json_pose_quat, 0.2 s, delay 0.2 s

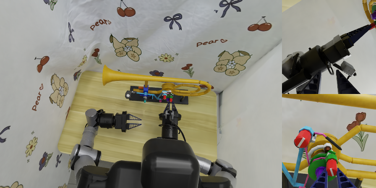R 473 -101 204, 100 0 -3, 0 -99 16, 15. L 350 70 167, 5 -100 0, 89 4 45, 24. Camera 20 56 1292, 41 2 -91, 7 -100 1
{"right": {"position": [0.473, -0.101, 0.204], "rotation": [0.056, 0.716, 0.056, 0.694], "gripper": 0.015}, "left": {"position": [0.350, 0.070, 0.167], "rotation": [0.610, 0.592, 0.386, -0.359], "gripper": 0.024}}

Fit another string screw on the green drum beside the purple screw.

{"right": {"position": [0.477, -0.103, 0.206], "rotation": [-0.226, 0.677, -0.234, 0.660], "gripper": 0.000}, "left": {"gripper": 0.025}}
